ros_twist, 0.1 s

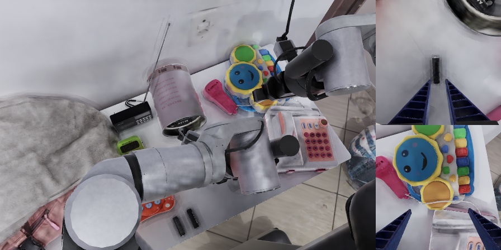R 398 -159 97, 31 -4 -95, -21 -98 -3, 103. L 316 55 35, 27 5 -96, 61 -78 13, 27. Camera 186 199 746, 33 -15 -93, -42 -91 0

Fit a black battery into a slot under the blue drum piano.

right_twist: {linear: {x: 0.000, y: 0.000, z: 0.000}, angular: {x: 0.00, y: 0.00, z: 0.00}}
right_gripper: {position: 0.103}
left_twist: {linear: {x: 0.001, y: -0.005, z: -0.015}, angular: {x: 0.00, y: 0.00, z: 0.00}}
left_gripper: {position: 0.028}
